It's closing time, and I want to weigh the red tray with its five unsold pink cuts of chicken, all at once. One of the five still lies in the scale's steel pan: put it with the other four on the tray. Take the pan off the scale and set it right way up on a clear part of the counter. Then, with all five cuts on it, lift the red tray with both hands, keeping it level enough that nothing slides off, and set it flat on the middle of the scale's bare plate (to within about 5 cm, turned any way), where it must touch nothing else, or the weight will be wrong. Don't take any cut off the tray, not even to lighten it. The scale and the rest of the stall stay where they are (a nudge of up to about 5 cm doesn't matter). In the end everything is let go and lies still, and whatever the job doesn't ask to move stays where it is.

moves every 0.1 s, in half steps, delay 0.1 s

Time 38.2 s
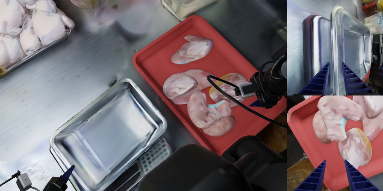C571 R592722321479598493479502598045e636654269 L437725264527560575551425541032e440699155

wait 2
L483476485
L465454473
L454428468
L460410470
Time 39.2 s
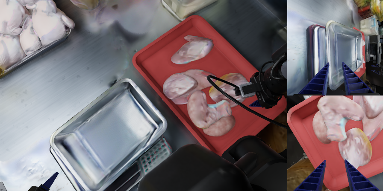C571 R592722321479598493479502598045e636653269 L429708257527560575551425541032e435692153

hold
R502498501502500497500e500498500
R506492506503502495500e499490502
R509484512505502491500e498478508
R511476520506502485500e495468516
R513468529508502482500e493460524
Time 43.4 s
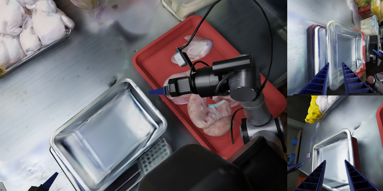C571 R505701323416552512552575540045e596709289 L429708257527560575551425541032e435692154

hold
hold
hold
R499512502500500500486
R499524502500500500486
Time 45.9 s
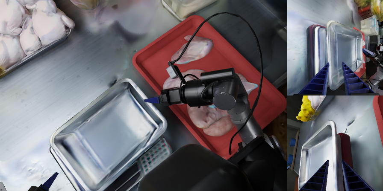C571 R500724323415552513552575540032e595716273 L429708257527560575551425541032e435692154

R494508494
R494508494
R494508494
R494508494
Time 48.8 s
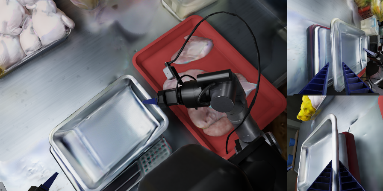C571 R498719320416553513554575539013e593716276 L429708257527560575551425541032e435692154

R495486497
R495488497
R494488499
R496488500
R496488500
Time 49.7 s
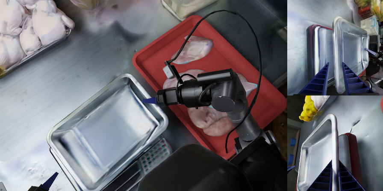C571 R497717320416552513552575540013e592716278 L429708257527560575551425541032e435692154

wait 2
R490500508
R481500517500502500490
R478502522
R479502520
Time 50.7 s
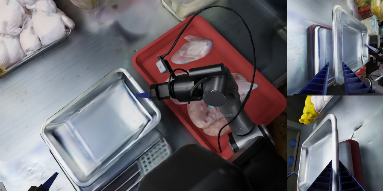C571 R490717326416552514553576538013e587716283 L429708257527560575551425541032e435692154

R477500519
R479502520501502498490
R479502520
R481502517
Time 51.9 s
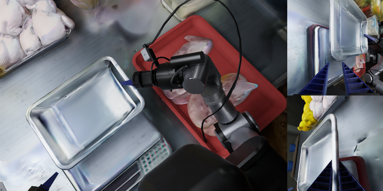C571 R477717338416552517554575537014e576714293 L429708257527560575551425541032e435692154

R478502517500502500490
R476500521
R479500520500502500490
R479500520
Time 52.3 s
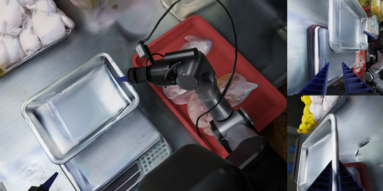C571 R473717342416552518555576536014e572713295 L429708257527560575551425541032e435692154

R477502519501504498490
R480502518
R481500517
R480500518
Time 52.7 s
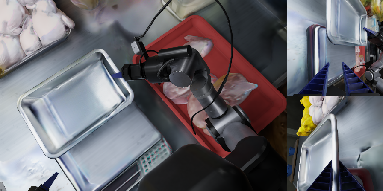C571 R469717345417552520556575535014e568711297 L429708257527560575551425541032e435692154

R476500521500502500490
R476502521
R479500520
R479500520500502500490
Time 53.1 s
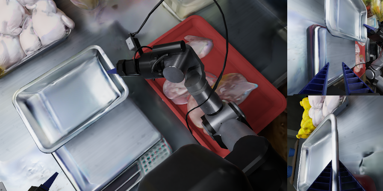C571 R464717349417552520556575534014e564710300 L429708257527560575551425541032e435692154

R480500518
R481502517500502500490
R480502518
R479502520501502498490
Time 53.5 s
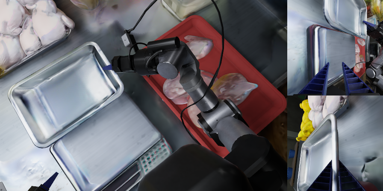C571 R460717353417552521556576533014e561708302 L429708257527560575551425541032e435692154

R478502522
R477502519500502500490
R477502519
R481502517500502500490
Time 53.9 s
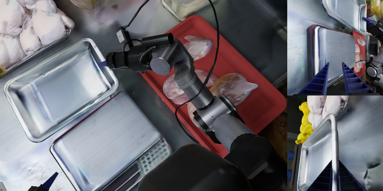C571 R456718357418552522557576533014e557706304 L429708257527560575551425541032e435692154

R483506518
R481512517503502499490
R481516517
R482516515500502500490e494490510
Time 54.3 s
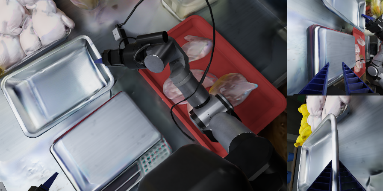C571 R452720360418552524557575533014e554704305 L429708257527560575551425541032e435692154

R483514518e494488510
R483514518501502498490
R485512514
R489518507500502500490
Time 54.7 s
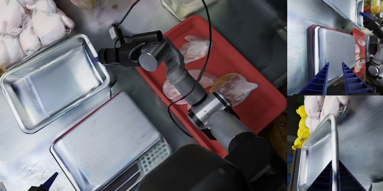C571 R448722363418552525558575532014e552702306 L429708257527560575551425541032e435692154

R493524508
R493530505
R494532506
R493528505500502500490
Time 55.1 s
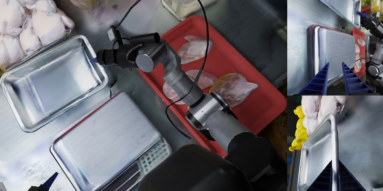C571 R447728365419552526558575531014e550702305 L429708257527560575551425541032e435692154

R493526505e501496505
R493528505e503494506
R499520506
R498518503
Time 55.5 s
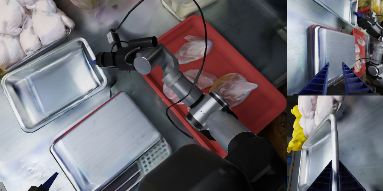C571 R445733366419552527558575530014e550702305 L429708257527560575551425541032e435692154

R497520501500502500490
R498530499
R500532500
R500532500
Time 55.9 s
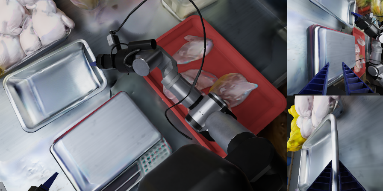C571 R445738366419552528558575530014e549703304 L429708257527560575551425541032e435692154

R498530499
R499530497e505500503
R500522500e509498505
R503522502501502498490
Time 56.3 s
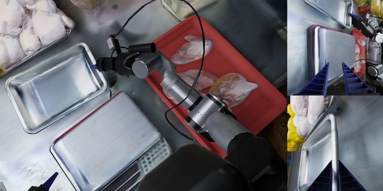C571 R444743366419552527558576529014e549703304 L429708257527560575551425541032e435692154

R501520503
R500522500
R501522498
R500516500
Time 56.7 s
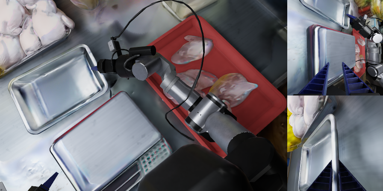C571 R444747366419552528559575529014e549703304 L429708257527560575551425541032e435692154

R498514499
R498512499
R498510499e503494506
R497510501e505494507
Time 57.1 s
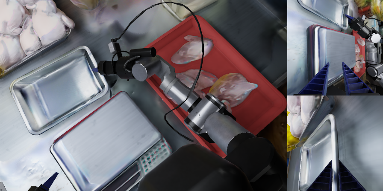C571 R444750366419552528558576529014e549703304 L429708257527560575551425541032e435692154

R501508503
R502506501
R501506503
R502510501
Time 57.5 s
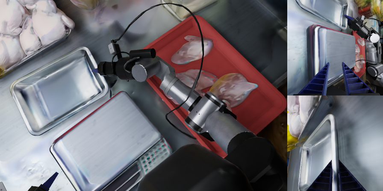C571 R444752366419552528558576529014e549703304 L429708257527560575551425541032e435692154

R502512501
R503514499
R503512499
R504512500
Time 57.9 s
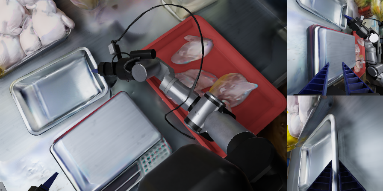C571 R444753366419551528558576529014e548703304 L429708257527560575551425541032e435692154

R504514500
R504516500
R504514500
R505510499e508496507
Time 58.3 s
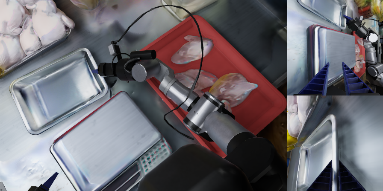C571 R443754366419551528558576529013e548702304 L429708257527560575551425541032e435692154

R505510499e509496508
R507508500
R505508499
R507508500
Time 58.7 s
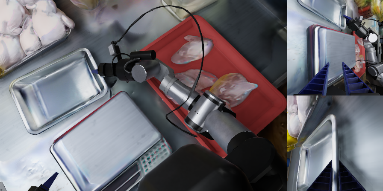C571 R443754366419551529558576529013e548702305 L429708257527560575551425541032e435692154

R505508499
R504508500
R504506500
R503504499
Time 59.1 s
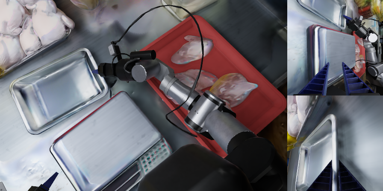C571 R444754366419551528558576530014e548702305 L429708257527560575551425541032e435692154

R503504499
R503504499
R503504499
R503504499
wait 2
R500502500500502500519
R500502500500502500519
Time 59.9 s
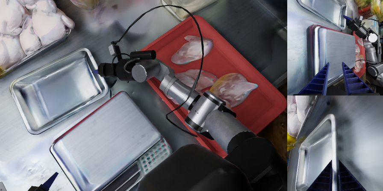C571 R444755366419552529559576529017e548702305 L429708257527560575551425541032e435692154

R498498499500500500515
R495494501
R497494501
R497496501
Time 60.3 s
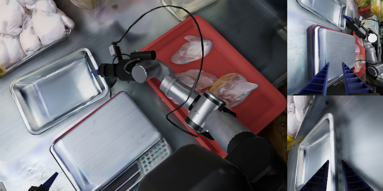C571 R444755366420552529559575529031e548702305 L429708257527560575551425541032e435692154

R497496501
R506488506
R514482508
R519478511
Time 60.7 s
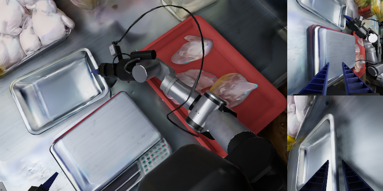C571 R446754367420552529559575529032e550702305 L429708257527560575551425541032e435692154

R520478509
R519478511
R517478507
R514474504
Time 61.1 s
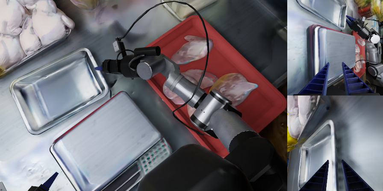C571 R449750368420552529559575529032e554702306 L429708257527560575551425541032e435692154

R513472501
R515470502
R515472502
R515472502
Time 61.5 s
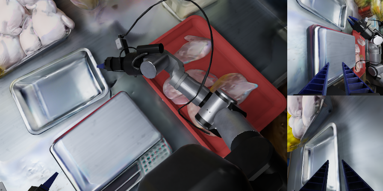C571 R452745368420552529559575529032e558703307 L429708257527560575551425541032e435692154

R513472501
R512472500
R509470496
R510470494
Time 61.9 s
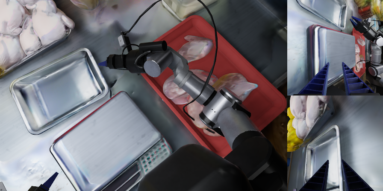C571 R455740368420552528559575528032e562702308 L429708257527560575551425541032e435692154

R510470494
R510470494
R510470494
R509470496
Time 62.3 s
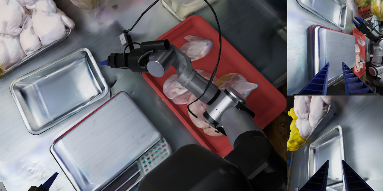C571 R457734366420552528559575529032e565702308 L429708257527560575551425541032e435692154

R508480498
R508480498
R509476496
R509468496
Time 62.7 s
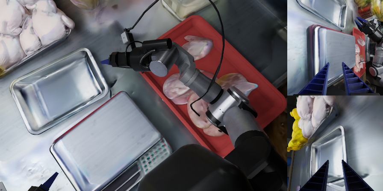C571 R459730365420552528559575529032e567702309 L429708257527560575551425541032e435692154

R510468494
R512470495
R512472495
R510470494
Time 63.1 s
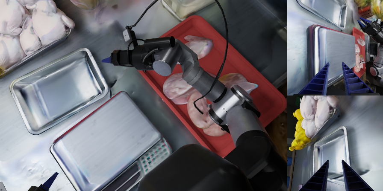C571 R461725364420552528559575529032e569701310 L429708257527560575551425541032e435692154

R506480497
R505478499
R509476496
R510468494
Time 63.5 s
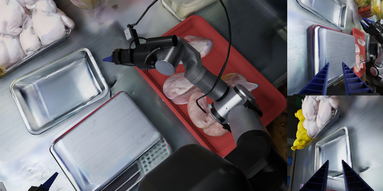C571 R462720363420552529559575529032e571700310 L429708257527560575551425541032e435692154

R510470494
R512470495
R510470494
R510470494
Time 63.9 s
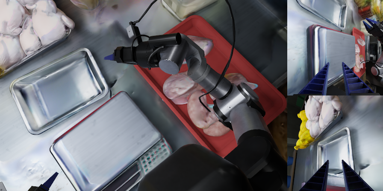C571 R465715362420552529559575529032e573699311 L429708257527560575551425541032e435692154

R505478496
R506478497
R509474493
R510468494
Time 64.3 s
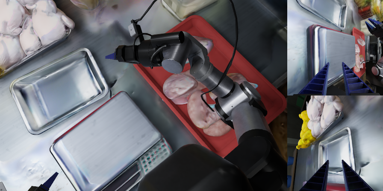C571 R466711361420552529559575529032e574697312 L429708257527560575551425541032e435692154

R509468493
R510468494
R509466493
R509468493
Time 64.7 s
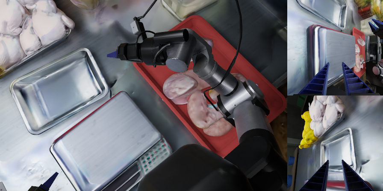C571 R469706359420552529559575528032e576696313 L429708257527560575551425541032e435692154

R505476496
R503488499
R500494500
R500496500
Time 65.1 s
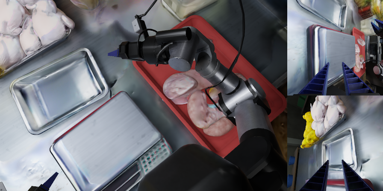C571 R469703359420552529559575529032e577695314 L429708257527560575551425541032e435692154

hold
R500496500
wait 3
R504502505e502500501
R517510515502502497500e507500500
R536522533503504490500e513498498
R557534549504504486500e519498499
R575540562504506486500e525496496
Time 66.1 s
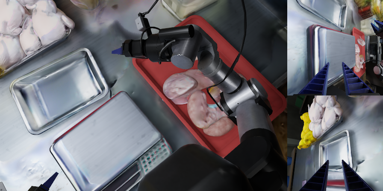C571 R476706364423555531563571530032e579694314 L429708257527560575551425541032e435692154

R594548569504506481500e533496496
R611554572503506479500e535494495
R627554572503506479500e539492493
R642554567503504479500e545490491
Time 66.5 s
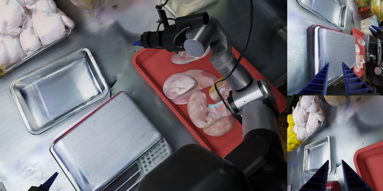C571 R498716379432565535574560531032e586693313 L429708257527560575551425541032e435692154

R652552561501502478500e545486491
R660548552500500477500e545484491
R664542540500500479500e546482490
R666536530499498481500e547482488
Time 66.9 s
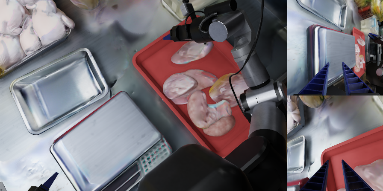C571 R529725389443574536582547534032e595689311 L429708257527560575551425541032e435692154

R666530518498496483500e544478489
R657518509500494488500e542476488
R649512499499494490500e540476487
R641506492501492491500e538474487
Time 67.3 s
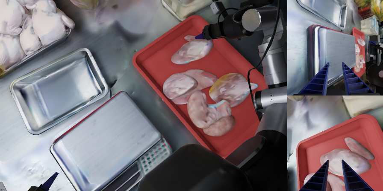C571 R562729391449579533584537539032e604685309 L429708257527560575551425541032e435692154

R629498485503490495500e538474487
R618494481502492497500e534474485
R603488479504490498500e530474488
R588484477505490499500e528476488
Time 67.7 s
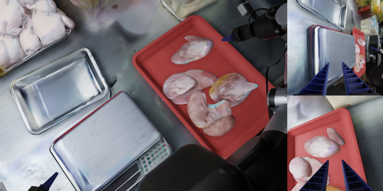C571 R586727388449580531581533549032e611679306 L429708257527560575551425541032e435692154

R576484477504492500500e523478488
R563484479506492501500e519480491
R551484484506492501500e517482491
R540488484504494500500e512484495
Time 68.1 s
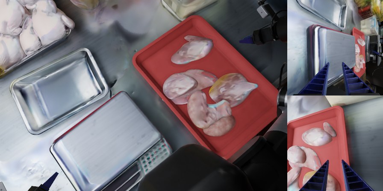C571 R599723384446578531577531556032e615675304 L429708257527560575551425541032e435692154

R528492488504496500500e507490495
R516498493e504494498
R508500498e502494501
R504500498
